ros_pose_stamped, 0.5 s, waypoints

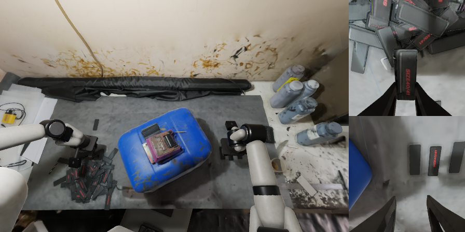R 461 -241 119, 0 1 -100, 33 -94 -1, 38. L 281 374 72, 1 1 -100, -18 98 1, 21. Base. Camera 234 -67 822, 40 14 -90, 33 -94 0
right_pose: {position: {x: 0.4613, y: -0.2411, z: 0.1192}, orientation: {x: -0.986, y: -0.166, z: -0.001, w: 0.007}}
right_gripper: {position: 0.0377}
left_pose: {position: {x: 0.2808, y: 0.3744, z: 0.0717}, orientation: {x: -0.088, y: 0.996, z: 0.005, w: 0.005}}
left_gripper: {position: 0.0210}
base: {forward: 0.0000, left: 0.0000, turn_left: 0.000}

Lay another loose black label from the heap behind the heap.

right_pose: {position: {x: 0.4613, y: -0.2437, z: 0.1195}, orientation: {x: -0.986, y: -0.166, z: -0.001, w: 0.003}}
right_gripper: {position: 0.0379}
left_pose: {position: {x: 0.3470, y: 0.3988, z: 0.0695}, orientation: {x: -0.126, y: 0.991, z: 0.010, w: 0.043}}
left_gripper: {position: 0.0106}
base: {forward: 0.0000, left: 0.0000, turn_left: -0.001}
